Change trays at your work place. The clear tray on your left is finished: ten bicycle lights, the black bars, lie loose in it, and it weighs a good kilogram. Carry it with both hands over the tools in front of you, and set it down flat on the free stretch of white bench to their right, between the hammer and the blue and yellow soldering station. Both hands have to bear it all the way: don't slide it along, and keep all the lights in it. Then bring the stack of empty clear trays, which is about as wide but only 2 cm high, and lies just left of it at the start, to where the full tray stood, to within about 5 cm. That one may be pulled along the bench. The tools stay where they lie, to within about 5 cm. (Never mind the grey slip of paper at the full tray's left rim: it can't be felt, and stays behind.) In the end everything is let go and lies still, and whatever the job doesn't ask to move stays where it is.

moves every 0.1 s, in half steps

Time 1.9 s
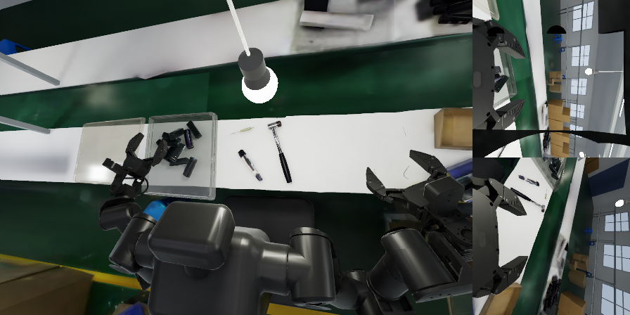C571 R557673279471559576593498537108e541688184 L366676316529526592596498471108e363695182

R483506516497492503460 L494504500498500499460
R463512530491484508460 L489506503494500498460
R431522552484472512460 L480510504492500500460e459486504
R410528568479462514460e584456553 L473512506489500501460e451480504
R393530574476458516464e590448580 L463522503485498500465
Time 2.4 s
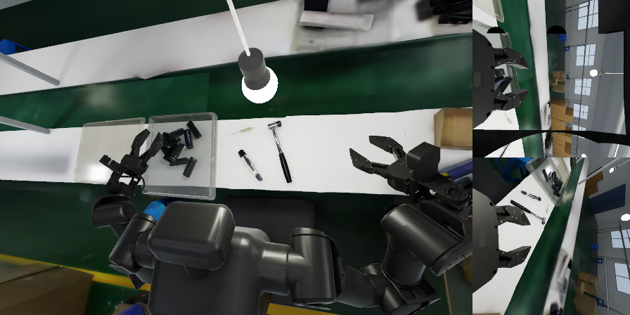C571 R542678291450563559582513556056e553682193 L362679317530532590595495470056e356692184

R392528571472460514475 L459522504484498499475
R394522563474464511487 L452522506482498498487
R402516558475470507500 L447524509480498498495
R414510547478476504500 L443526507478498497500
R423506539482480503500 L444528506475498499500e437468535
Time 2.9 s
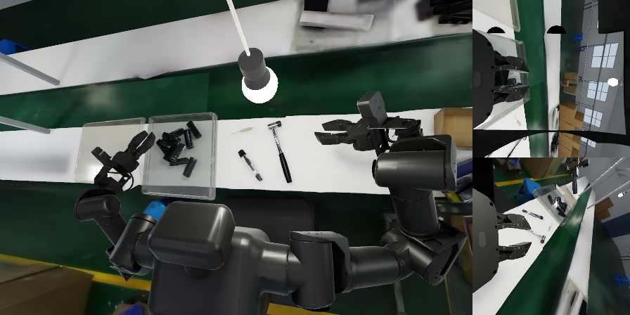C571 R516684305432568527562534570038e566670220 L350686318529549582596488473037e343688193

R424504535481484500500 L444528506475498499500e438460531
R415508532477484501500 L442530503475498499500
R411506531475488499500 L443530501476498497500
R408504528478490495500 L446528500474500496500
R409502522479494493500 L446530500474500496500e444440526
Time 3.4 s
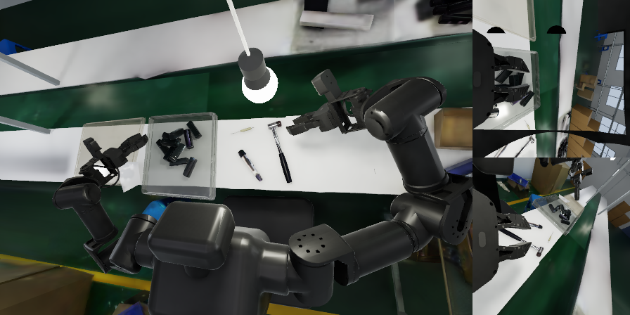C571 R493687311431572505555548568038e567654244 L336694319530566569595480477037e329677201

R404504518479498493500 L448532500473498498500e447434523
R402508513480502492500 L443540495471496497500
R401510509482506490500 L446540492471498497500
R386520502481512488500e462454561 L449542490470498497500
R377530497478518483500e454462559 L450542491470498497500e462424536
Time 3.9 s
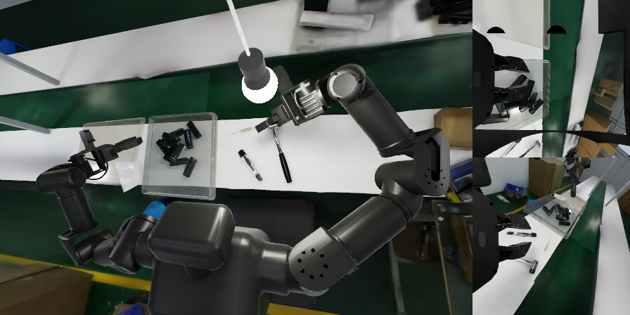C571 R468689314435576497562555556038e558646262 L324702318531579553595474483037e319663208

R376542489481524480500 L450544491470498497500e467420540
R371544485484526483500 L447548488469498499500
R371550479488528484500 L454544488470498497500
R370554480490532484500 L457542489471498497500
R372560475492532485500 L463538491477498499500
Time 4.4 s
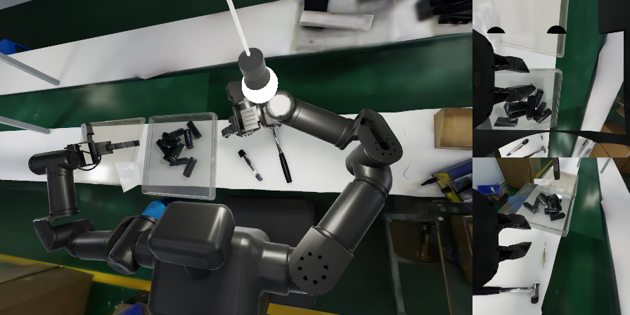C571 R432702313450587505585547524038e539650275 L312712316534589530594467492037e313644222

R372564475496534486500 L468534488479498500500
R377566478499534489500e382572516 L476528488482498498500
R385568479499532489500e374566507 L480524492485500500500
R411556483498524493500 L483522493487500500500
R437540487500516494500 L487518494490498499500
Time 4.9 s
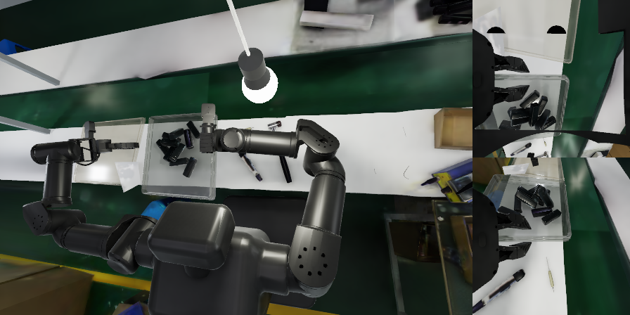C571 R406717311462591518592538499038e513663279 L307718314534592518594466497037e313636231

R471520497499508496500 L491512495494498500500
R489508495 L495506494
hold
hold
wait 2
R504522501498502487500 L513520504498502508500
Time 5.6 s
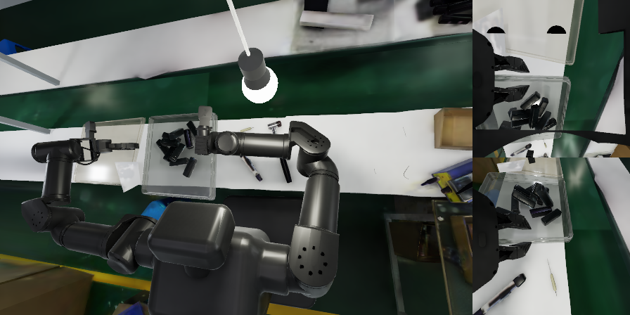C571 R404719310466592518593535497038e508664279 L307720314533593517594467498037e313635234

R506544502495502475500 L529538509495504515500
R493558502494500477500 L532556510496506513500
R487564508497500482500 L527570508497506510500
R490550505499500489500e463486505 L513560498494502505500
R493530502e482486505 L506540495
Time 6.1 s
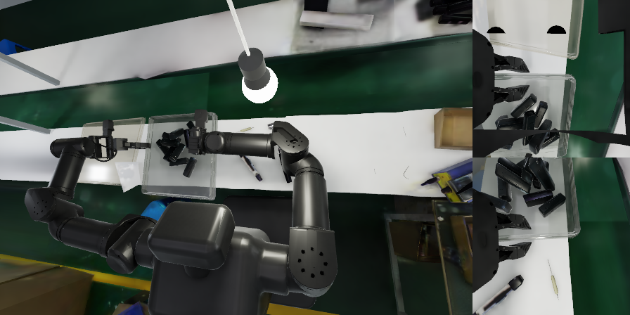C571 R402732311479597515598522495038e497662280 L313733317526596513597475496037e314633238

R500512508501500498463 L498520499499500502464
R499506502500500500463 L499508497499500502464
R500500500500500500474 L500502500500500500474
R502500501501500498485 L499502497500500500485
R502502501500500500485 L499500497500500500485
R501502503500502500485 L496500499500500500485
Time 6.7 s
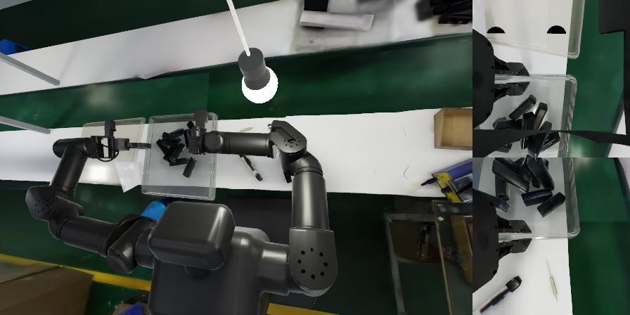C571 R402733312479597515598521496016e496661280 L313734317525596513597475496016e314633239

L498502499
hold
R501496503 L499496497
R499492502 L501492498
R499482502 L500484500
R499474504 L501474504
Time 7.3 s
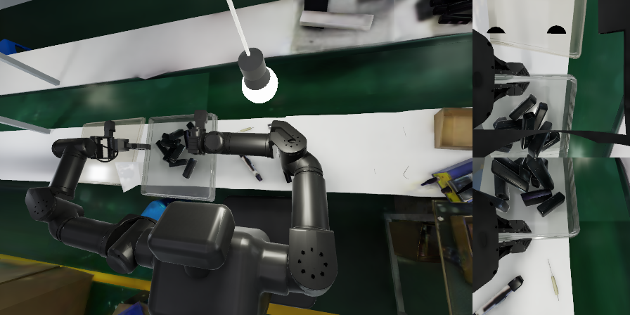C571 R402732311480597514598521495016e496661280 L313733315525596512597475496016e314633238

R498462508 L502464507
R500456508e506468514 L501458509
R499454510e507464517 L501456511
R500454513 L503456511
R500462508 L502464507
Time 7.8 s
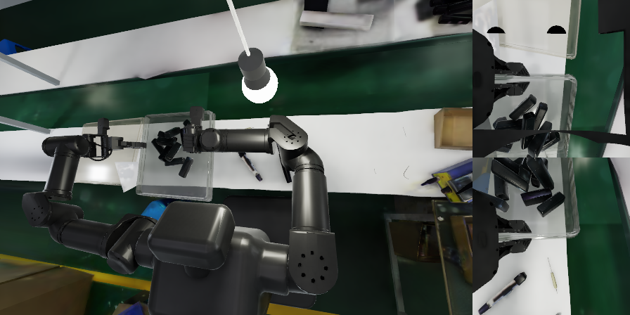C571 R402724311480597514598521495016e497656282 L313724315525596512597475496016e314633236

R500468508 L502470507
R500478508e506478508 L502480507
R500486508e504480508 L501488509
R500490508 L502492507
R500492508 L500494506
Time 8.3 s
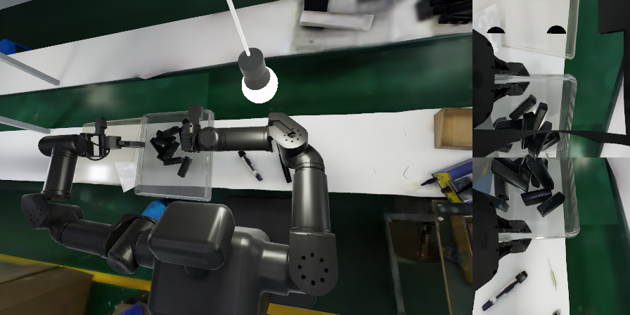C571 R402722311480597514598521495016e497653283 L313722316525596512597475496016e313633235

R498492506 L501494504
R498492506 L501494504
R498494506 L501494504
R499496504 L501496503
R499496502
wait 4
R516498501 L517500499
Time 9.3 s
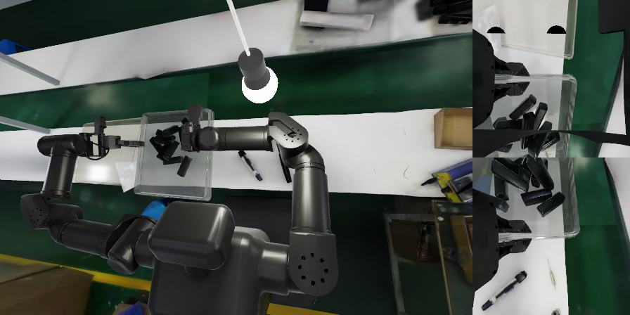C571 R402721311480597515598521495016e499653284 L314721316525596513597475496016e313633235

R532498499 L534498500499500497490
R556498501501500503490 L557496499
R574498498 L575496496
R593500497e596490494 L594498494
R602500496e602486488 L602498494
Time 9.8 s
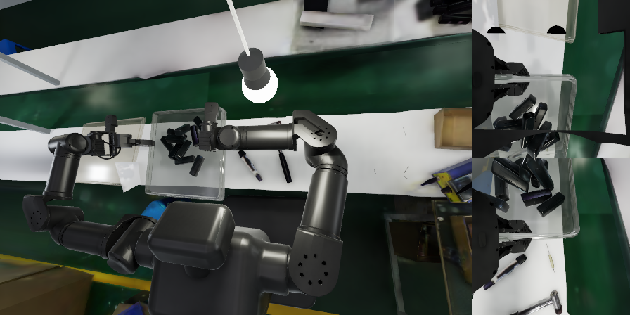C571 R420720311479596515597522495016e516652282 L332720316525596513597475497016e313634234

R608498496 L608498496501502496490
R611500495 L613502495
R611502493 L613504493
R611502493 L613504493
R611502493 L613504493
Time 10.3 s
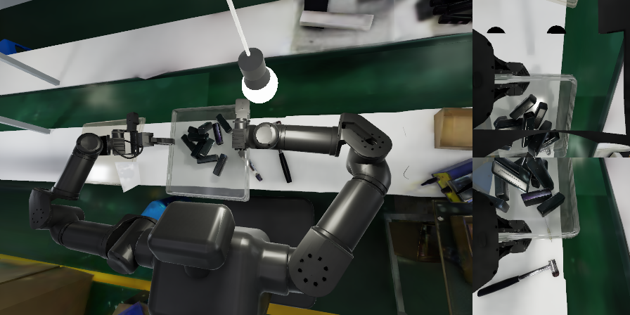C571 R446720311479596516597522495016e540649275 L357720316527595514596474496017e313634234

R611502493497500501490 L612504491
R611502493 L612504491499500497490
R611502493e577492428 L612504491
R611502493e569494425 L614504491
R610504490 L612504491497502497490
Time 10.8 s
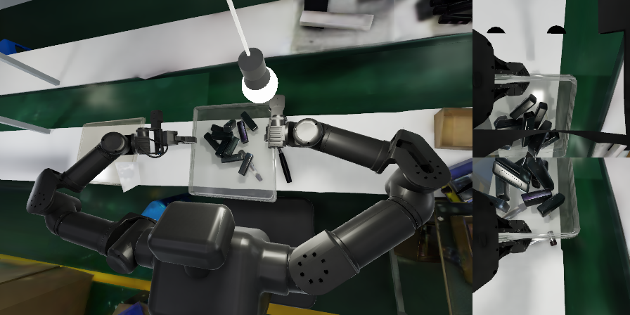C571 R474720310478596516597523495016e561645259 L386720315527595514596473496017e316629244

R610504490 L612504489
R611502493499500502490 L612504491
R611502495 L612502491
R611500495 L612502491
R611500495 L612502491
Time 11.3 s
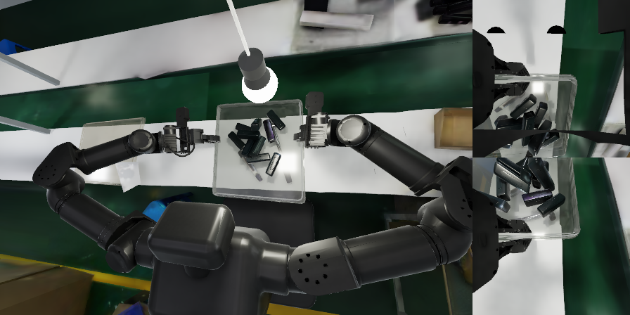C571 R506720309477596516597524496016e573638240 L417720314528595513596472496017e329622265

R611500495 L612502491499500497490
R611502495 L612502491
R611502495 L612502491
R611500495 L613500493
R611500495499502502490 L613500495501500496490
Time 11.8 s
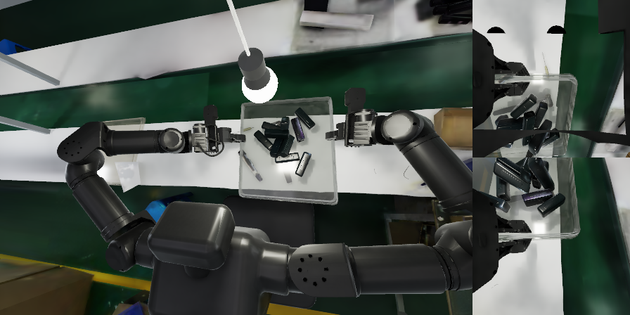C571 R534720308477596516597524496016e577633229 L446720313529595513596471496017e349621282

R611500495 L612500497e577536547
R609500494 L611502495e579546541
R611498495 L613502493
R610498497 L613500495
R610498497499504502490 L612500497499500497490e585550522
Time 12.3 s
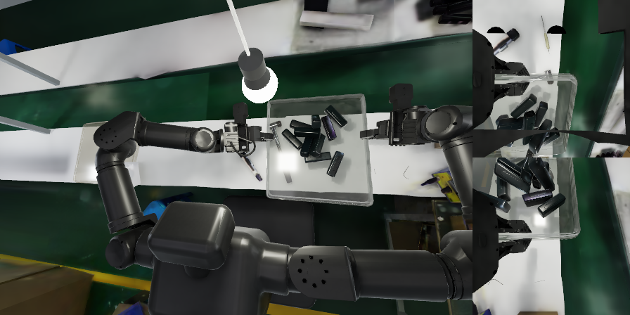C571 R563720307476596516597525496016e578631226 L475720312530594513595470495017e372629291

R608498496 L612500497e582562513
R608500496 L613502493
R607500498 L611502495
R597516499e495520522 L599518497e584556493
R583534496497502501490e492528525 L587534498e574572485
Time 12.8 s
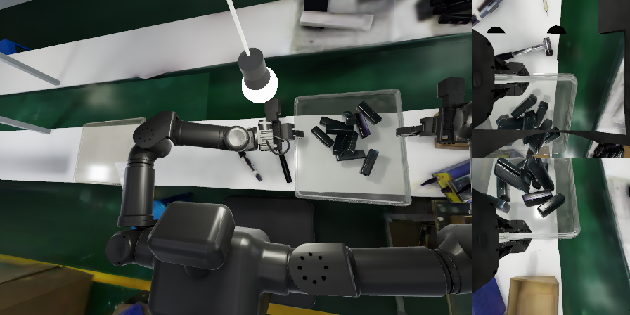C571 R591721307476596517597525496017e577632229 L502721312531594514595469495017e394641292

R547556490 L553554491
R522562490 L525558493
R504546493 L507546498498500499490e504546489
R499534491 L501532496e495546490
R496526492 L500524494
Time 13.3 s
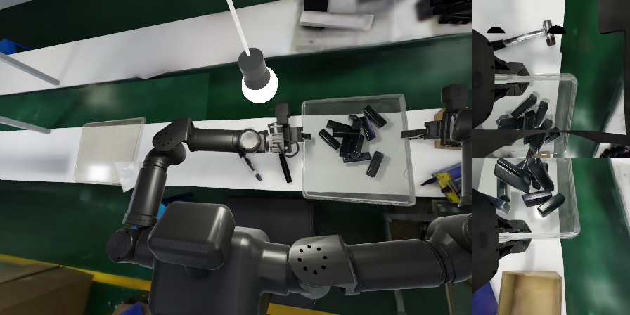C571 R596731307476596516597525495017e576637232 L508732312532594513595469495017e400652289

R496524492 L499522496
R495516494499500504521 L499512497498498499520
R496508492499500504521 L499506496498500499520
R497508491497500501517 L499502496498500499516e495516496
R495508488496500501507 L495506496500500500507e495516496
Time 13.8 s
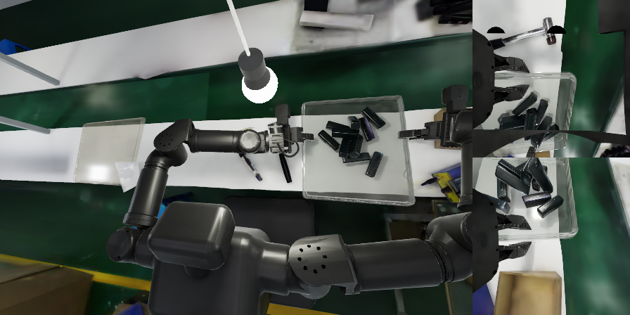C571 R597732307475595517597526495035e576637233 L508732312533594513594468495035e400654289

R493510489 L495508494
R493510489 L497508495
R494508492 L497508497
R498506493 L497506497
R497504495 L499504497
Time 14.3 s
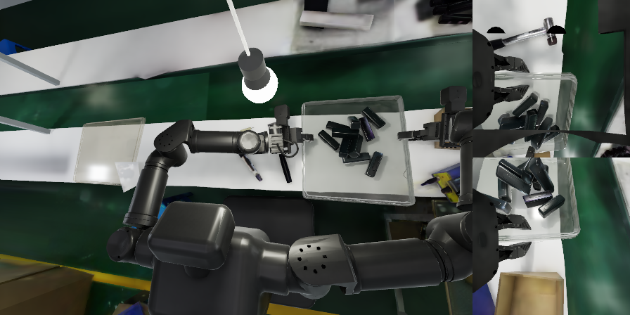C571 R596733306475596516596526495036e576637233 L508733311533594513594467495035e399655289

hold
hold
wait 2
R505484497 L492478498
R510466495 L485456493
R516440495 L464420493
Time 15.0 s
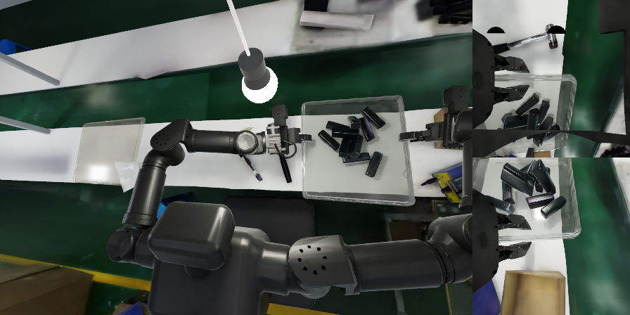C571 R597730304475596514596526495036e576636232 L504728310532594512595468496035e395653289

R521424494 L445398487
R523416494 L413418492
R521418494 L385446492e380484496
R515434498 L365478496501500504500e373488485
R511450499 L368488494501502504500
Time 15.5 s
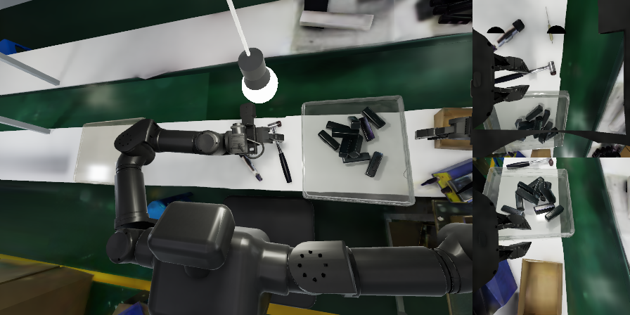C571 R601712302475596515596526495036e578631228 L477715308531594513595470496035e368647289

R506474502 L365496498502504507500
R503488503 L361498501503504509500
R501496503 L362498499505504512500
L362498499504504514500
L360498498503504516500
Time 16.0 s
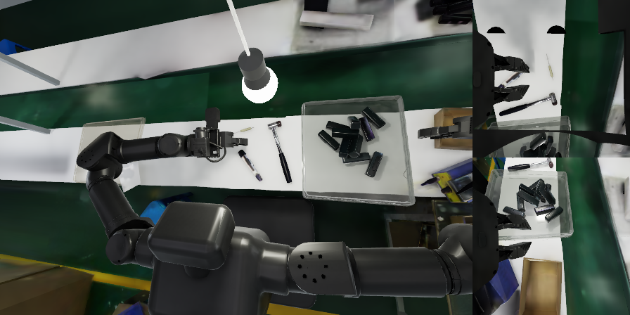C571 R602710302475596515596526495036e578631228 L440715308521597514598480492035e340641276

L359498502503502516500
L361498503505504516500
L361498503505504518500e435470425
L361498501505504518500e442472423
L361498503505504516500
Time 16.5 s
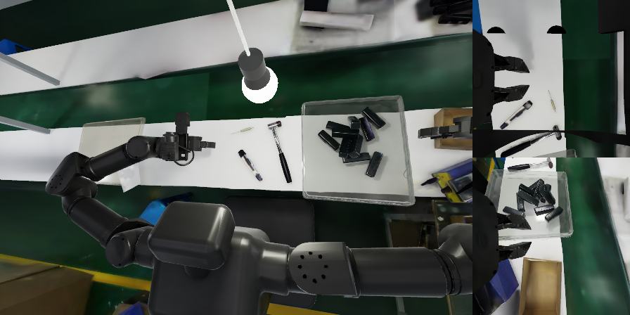C571 R602710302475596515596526495036e578631228 L403716308506598517599497488036e322635256

L361498503503502516500
L360498507505502518500
L360498507505502518500
L359498502503502516500
L358498504504500514500
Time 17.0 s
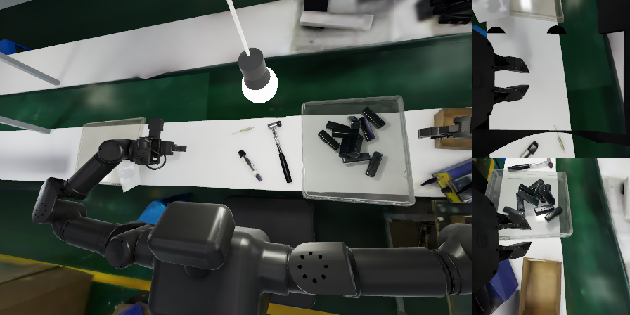C571 R602710302475596515596526495036e578631228 L366716308491598520598513484036e314635237

L360496507505500512500
L360496505503500511500
L358496504503500511500
L358500504504500508500
L358500504503498505500
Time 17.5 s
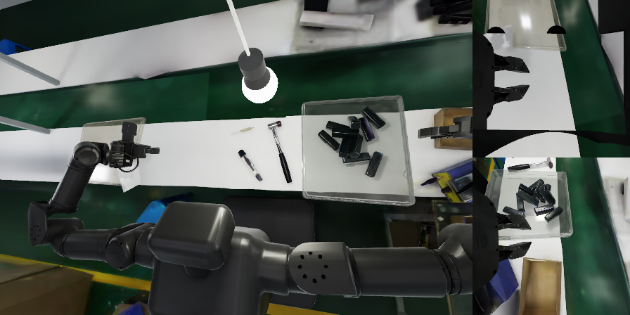C571 R602710302475596515596526495036e578631228 L330718308482596522596522483036e312636224

L365504504
L370506506
L377510504
L384514504
L416514501
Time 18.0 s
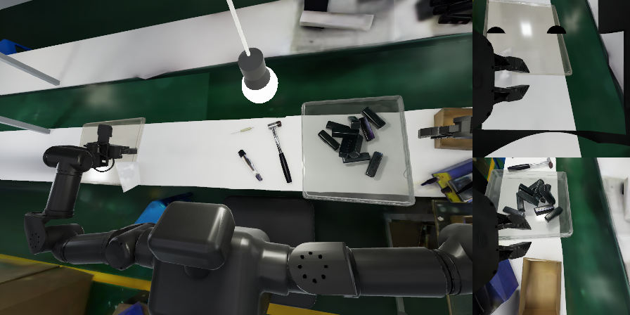C571 R602710302475596515596526495036e578631228 L298720310481595523596523484036e311637219

L440512496
L471506499
L490502499
hold
hold
L497512510
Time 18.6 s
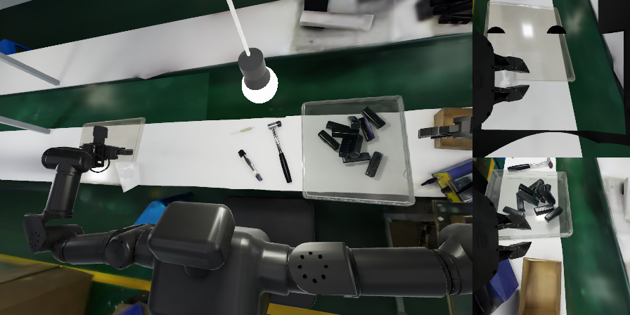C571 R602710302475596515596526495036e578631228 L292722310481595523596523484036e312637220

L494526519
L491546522
L486558525
L486558517
L487552508
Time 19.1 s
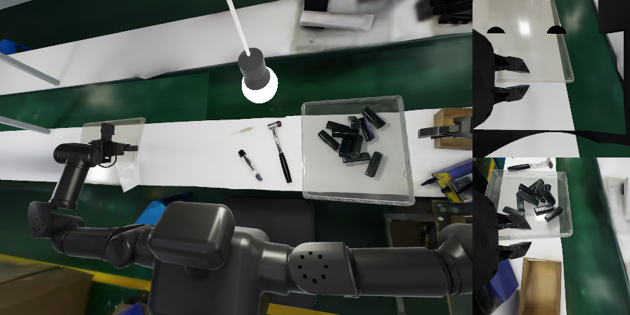C571 R602710302475596515596526495036e578631228 L290733317481595523596523484036e312637227

L491538503
L494526500
L496514499499500502464
L496506499499500502464
L500502500500500500474
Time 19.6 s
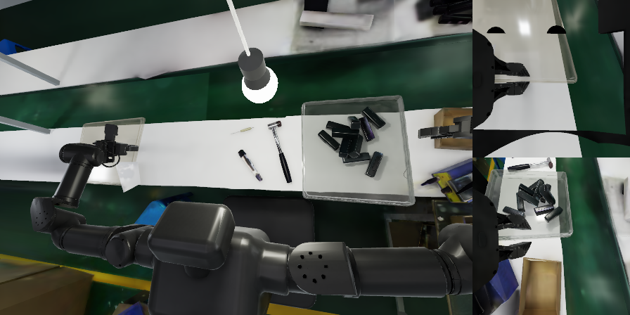C571 R602710302475596515596526495036e578631228 L288737317480595523596524484014e312637230

L500502500500500500487
L501502498500500500487
L501502498500500500487
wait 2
L517492499
L534482498
L562478496
L578478499
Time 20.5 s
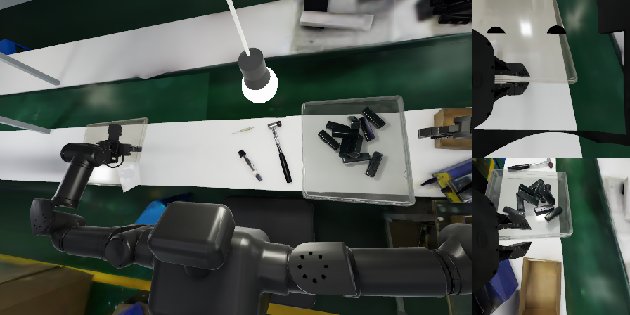C571 R602710302475596515596526495036e578631228 L298736316480596522596523485015e312637228

L595482498
L604486497
L611490495
L609494492
L611496495
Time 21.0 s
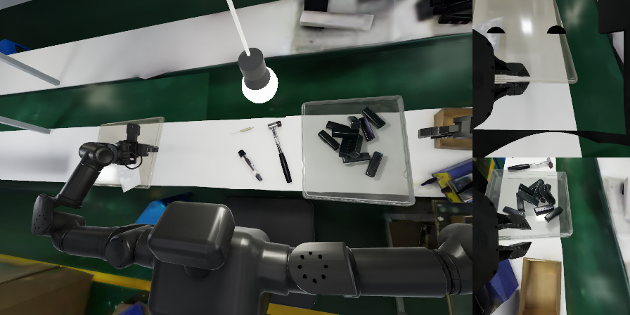C571 R602710302475596515596526495036e578631228 L325734313480595522596524485015e312637229

L611496493
L612498491
L610500490
L610500488
L613500487
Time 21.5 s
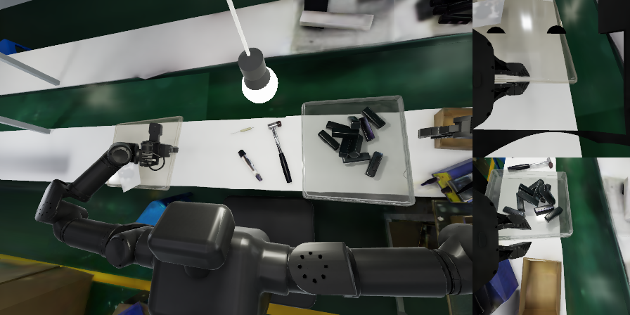C571 R602710302475596515596526495036e578631228 L353733311480595523596524485015e314637238

L613500487
L613500487
L613500487
L613500487
L611502486
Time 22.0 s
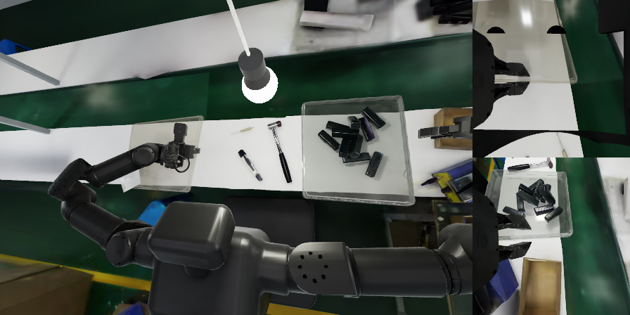C571 R602710302475596515596526495036e578631228 L382734308480595523596524485015e322639255

L611502486e555496586
L600508487e557494580
L584508493
L560510496
L545512495
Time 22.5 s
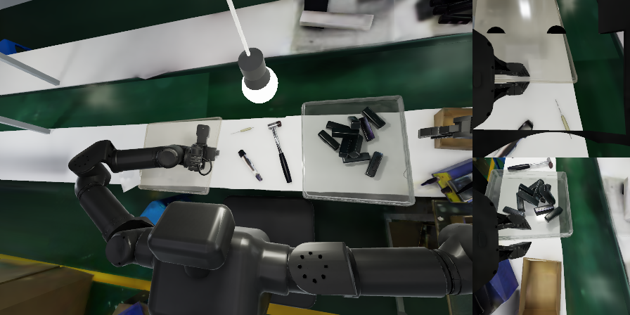C571 R602710302475596515596526495036e578631228 L403736305480595523596524484015e334640271

L521506500
L508500500e508490509
L501498503e503488505
L501496504
L503496505
